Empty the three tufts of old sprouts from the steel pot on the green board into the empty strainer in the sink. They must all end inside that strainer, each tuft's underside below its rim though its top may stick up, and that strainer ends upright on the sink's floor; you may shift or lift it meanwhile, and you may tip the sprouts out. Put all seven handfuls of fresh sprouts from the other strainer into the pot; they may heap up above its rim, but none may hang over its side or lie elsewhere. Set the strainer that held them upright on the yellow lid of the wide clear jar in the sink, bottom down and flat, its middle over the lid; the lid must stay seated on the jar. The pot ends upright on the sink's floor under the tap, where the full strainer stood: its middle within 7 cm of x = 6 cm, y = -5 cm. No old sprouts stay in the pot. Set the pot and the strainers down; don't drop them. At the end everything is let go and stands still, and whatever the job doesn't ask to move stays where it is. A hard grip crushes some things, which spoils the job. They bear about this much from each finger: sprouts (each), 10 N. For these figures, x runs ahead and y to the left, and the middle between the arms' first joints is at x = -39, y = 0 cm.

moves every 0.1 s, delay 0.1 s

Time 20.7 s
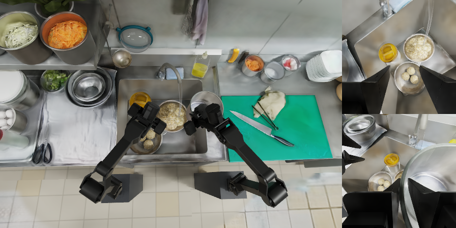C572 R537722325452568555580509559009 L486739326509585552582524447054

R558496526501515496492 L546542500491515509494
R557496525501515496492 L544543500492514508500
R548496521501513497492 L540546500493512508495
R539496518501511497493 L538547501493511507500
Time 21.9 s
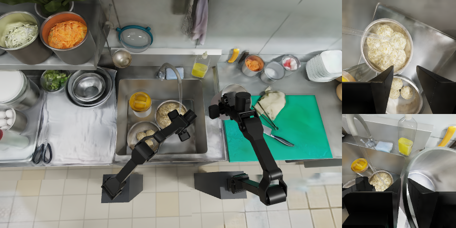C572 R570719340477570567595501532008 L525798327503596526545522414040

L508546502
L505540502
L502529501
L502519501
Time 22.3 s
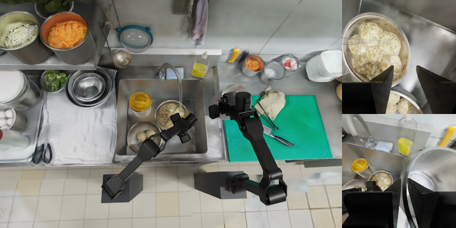C572 R570719340477570567595501532008 L528815327502597525543521412040

L501510500
L501503500
hold
hold
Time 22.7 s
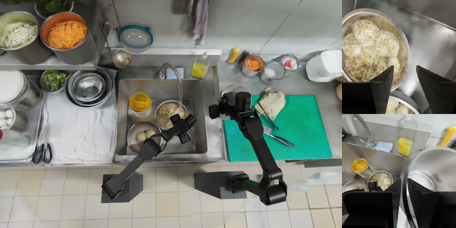C572 R570719340477570567595501532008 L528819327502597525543521412040

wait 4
L505504499499497500500
L510508499499494500500
L510516500500494500500
L507523501500495500500
L503525503
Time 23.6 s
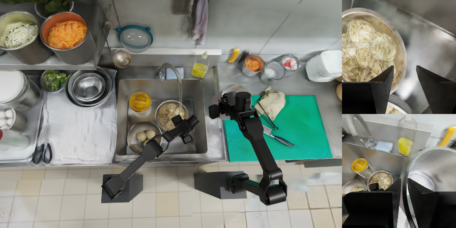C572 R570719340477570567595501532008 L532823327501597524548521415040

L502524505
L501523506
L501521507
L501518506
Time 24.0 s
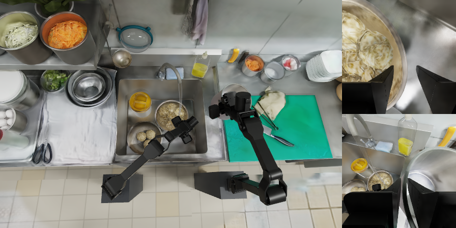C572 R570719340477570567595501532008 L532833329500597524550521416040

L501514505
L500508502500500500460
L501503500500500500460
L500500500500500500475
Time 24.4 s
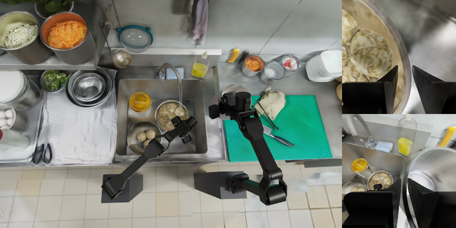C572 R570719340477570567595501532008 L532838330500597524550521416016

L502499501501501500494
L500500500500500500494
L500500500500500500494
hold
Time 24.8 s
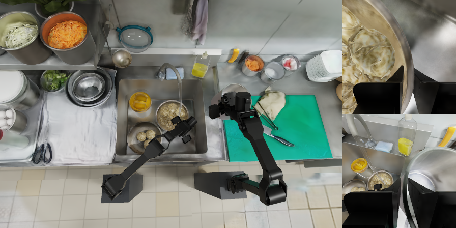C572 R570719340477570567595501532008 L532838330500597524550521416006

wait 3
L500494500
L500488500
L500478499
L500470501
L502460500
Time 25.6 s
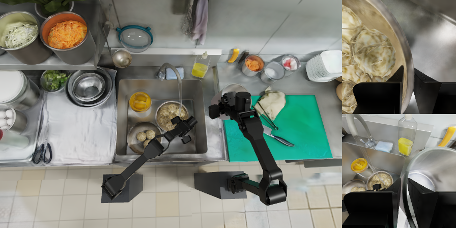C572 R570719340477570567595501532008 L531834329500597523550520415006

L502454499
L500449497502500500494
L499447497
L497446497502500501494
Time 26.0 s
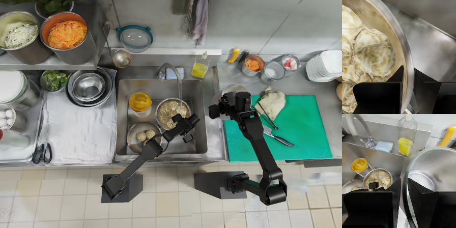C572 R570719340477570567595501532008 L532817328500597523549521415006

L495446498
R494502498500499500493 L485450499502503501494
R486504496500498499493 L476454500502505501494
R473508493500495498493 L463466504502508501494
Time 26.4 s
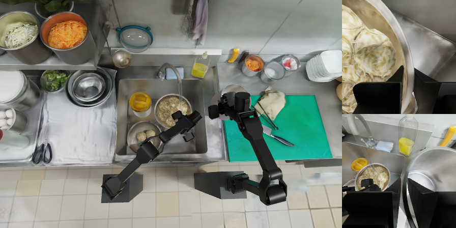C572 R569720339476570567594501533008 L529797327499597525547522414006

R466511491500493497493 L456476506502509500494
R454514488500491497493 L451488507501511500494
R447516487500490496493 L450495508501511500494
R442518485499489496493 L450497508502512500494
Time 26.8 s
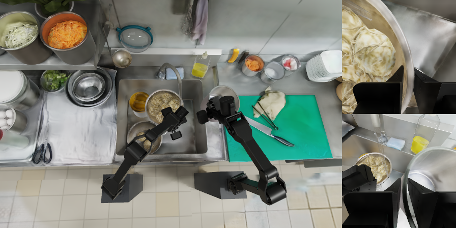C572 R553725335472571564590497543008 L511789328502597525535522409006

R442518485499489496493 L450497508502512500494
R441517485500489496493 L449497509501511501494
R441518485500489495493 L450497509501511501494
R446527488500488496493 L453499509501510500494
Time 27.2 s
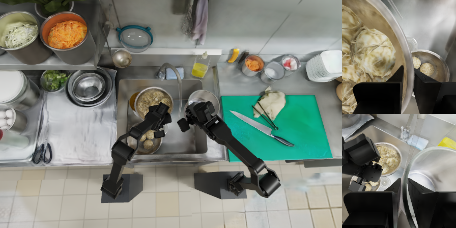C572 R530732329466574559582492557008 L491789331506597524520522404006

R452537491500489496493 L457501508501509500494
R468550497500491497493 L466502507502506500494
R481558500500493498493 L471504506501503500494
R494562505500494500493 L481503505
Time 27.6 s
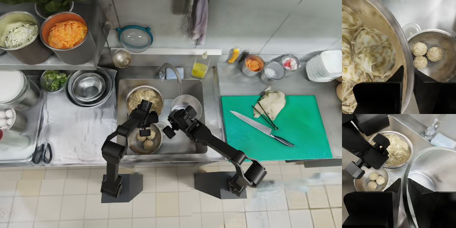C572 R514749326462575553572488568008 L474791333509597523510522403006

R499562507501495500493 L486502504
R501563507501495500493 L494501503
R501562506500495499493 L498499503
R499560505500496500493 L500497503
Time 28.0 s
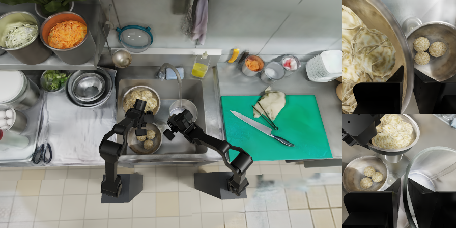C572 R514774328458575551567488573008 L470792333509597522509521403006

R498558507500497500493 L502496502
R497556507 L501496503
R496553507 L501498502
R494545506 L500498501
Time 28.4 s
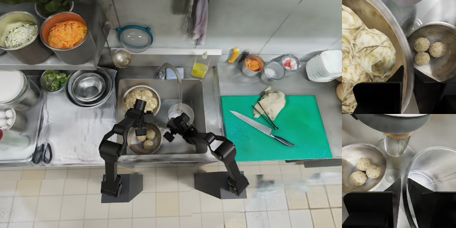C572 R513797330457576549565488575008 L470792334510597523509522403006

R494539506501499500493
R496528504
R498519503
R499508502
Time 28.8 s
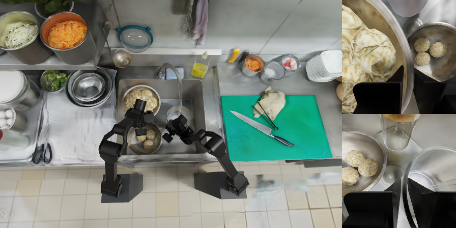C572 R512812332456575549564488576008 L470791334510597523509522403006

R498502501
hold
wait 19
R500506500500499501493 L498502505502499499494
R500511500501499502493 L496505510503499500494
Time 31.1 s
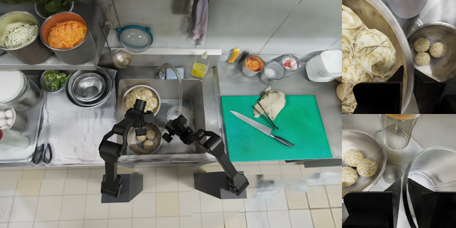C572 R511813332456575549564488576008 L470791334510597523509522403006

R500514501 L494508513504498500494
R500515501501499501493 L493508514504498500494
R498512501 L495509510
R499511500 L497509506
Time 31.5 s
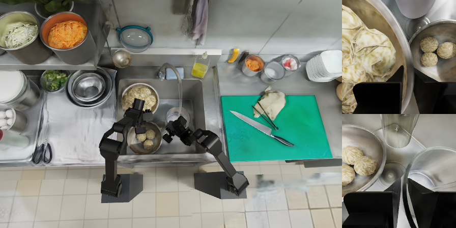C572 R511819332454574549563488577008 L468794338510595528512527404006

R499509500 L499509503
R500509501 L500509502
R501507499500500499533 L500505501501500500530
R501504498500500499533 L500502501501500500530
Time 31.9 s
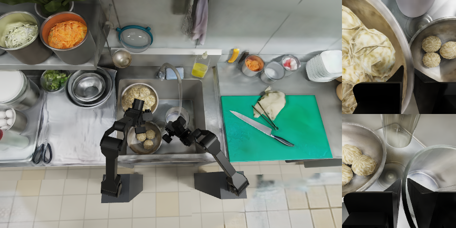C572 R510821333453573550563488577011 L467797339510595529512528405008

R502503498500500499528 L500501501500500500525
R502503498499500500506 L499503497
R501502499 L500503498
R501502498 L499504497
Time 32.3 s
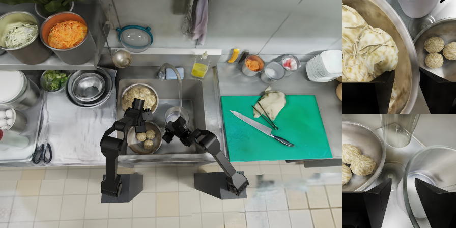C572 R511821333453573550563487577040 L468797341510595531512529405036

L500503498
L500502499
hold
hold
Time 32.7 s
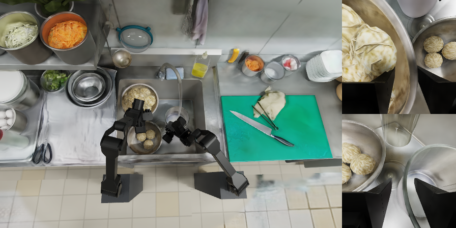C572 R511822333454573550563487577040 L467798340510595530512529405036

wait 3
R501495499 L499494497
R503490497499500499500 L498488494
R504478496 L497477491
R503467496 L496468490
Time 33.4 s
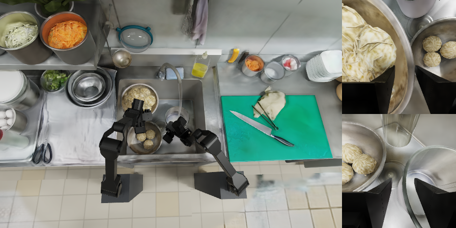C572 R512819332454574549563487577040 L467794339510595530512529405036

R504457496 L497465492
R505451495 L498467493
R507442494500500500505 L499471497498494499500
R508436493500500500505 L500473500497487497500
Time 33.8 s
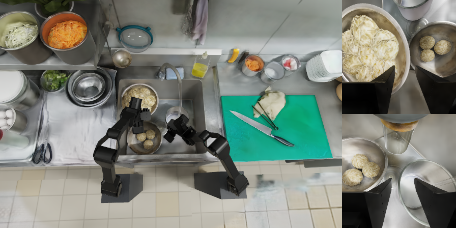C572 R513801331454574549563488577041 L466781336509595529513528405036

R518438491498501499510 L502483504496475495506
R526441489496501498507 L504493507496467494506
R539449489494502497510 L506500509495462493508
R548457487493502497506 L505502509494460492500
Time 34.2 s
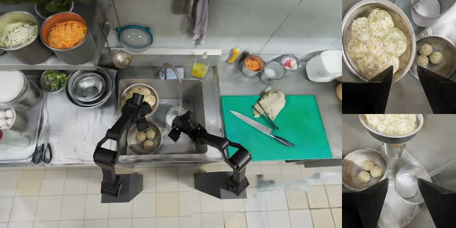C572 R521776327456576547564490576053 L467775338505596528548522415043

R557468485491503496514 L505502510494459492507
R560474485491503496510 L505502509494459492500
R558479486491503496515 L504502509494460492507
R554481487492502496509 L505502509494460492500
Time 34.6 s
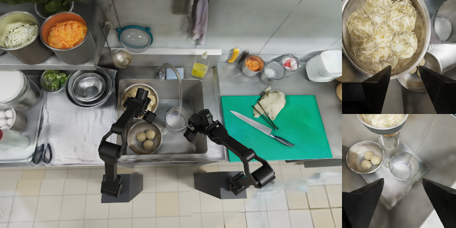C572 R543763322462583540567496574071 L469776342500598521588510454051

R544484490493502497511 L505502509494459492507
R535486491494502498505 L505502509494459492500
R524491493496501499507 L505502509495461492507
R518493496498501499500 L505502508495462493500
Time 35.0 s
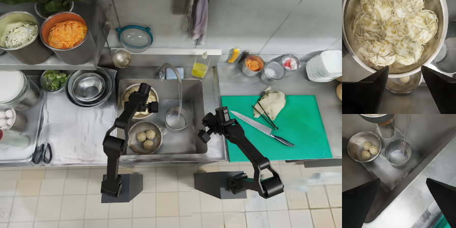C572 R559757318465588532569500572084 L471777346498599514600500508059

R508496499 L504502506495468494505
R503498500 L504502506496474494500
L503501504497482496500
L502500503498487497500
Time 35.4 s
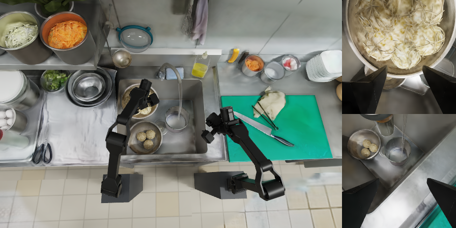C572 R562756317466589531569501572086 L473778349501600509587495548064

L501501500499494499500
hold
hold
hold
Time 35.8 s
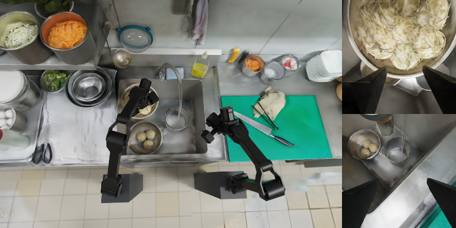C572 R562755317466589531569501572086 L473778349501600508583494556064

hold
L502507501
L504514502
L504522503
L503528503499501500500
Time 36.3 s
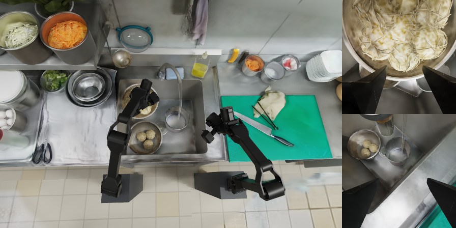C572 R562755317466589531569501572086 L474782350502600508583494555064

L502530503
L501528503
L501521502
L500517501
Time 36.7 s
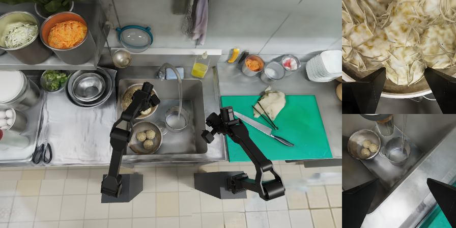C572 R562755317466589531569501572086 L474793350501600507583495555064

L500509501501500500495
L500504500500500500495
L500500500500500500495
L500500501500500500495
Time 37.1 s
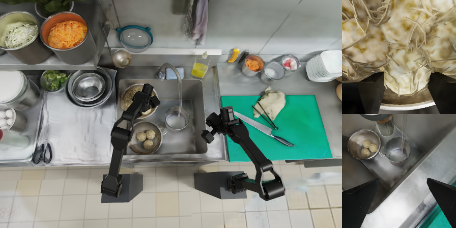C572 R562755317466589531569501572086 L474796351501600507583495555057

L500500500500500500495
L499500501500500500495
L499501500500500500495
L501500500500500500495
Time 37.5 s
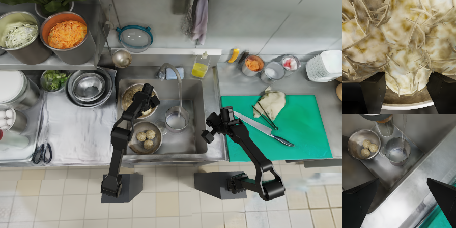C572 R562755317466589531569501572086 L474796351501600507583495555051

L500492499500500500495
L499485499500500500495
L499471500500500500495
L499461501500500500509
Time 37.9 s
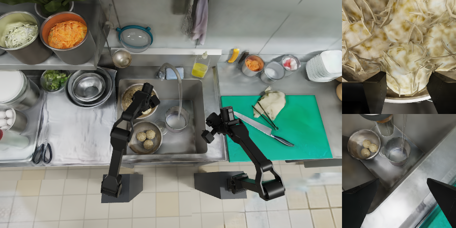C572 R562755317466589531569501572086 L474792350501600507584495555049

L499454501
L499453501
L498462501
L499471501
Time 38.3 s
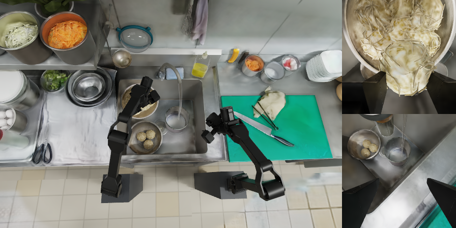C572 R562755317466589531569501572086 L474775351501600507584495555050

L498486500
L499494500
hold
hold
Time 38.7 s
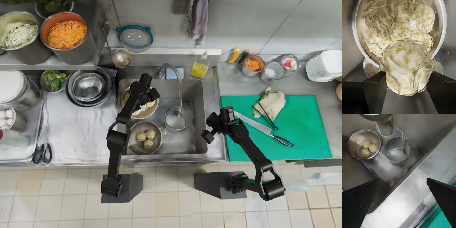C572 R562755317466589531569501572086 L474770351501600507584495555050

L508499499502504500500
L516499498503509500500
L530499494504517501500
L539498493506523501500
L552500491508531502500
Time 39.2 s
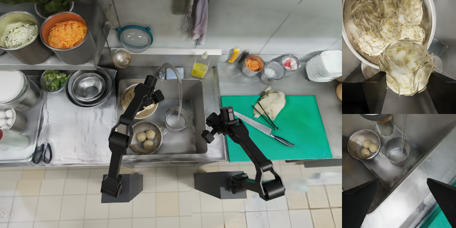C572 R562755317466589531569501572086 L482770350503599511591493540050

L561501490509535502500
L562514493509536502500
L560526499508534502500
L551538506508530502500
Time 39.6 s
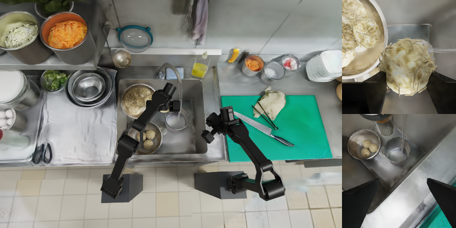C572 R562755317466589531569501572086 L505774347509598519599493492050

L548544507507528501500
L543548508507525501500
L541547509506523501500
L528548507504516501500
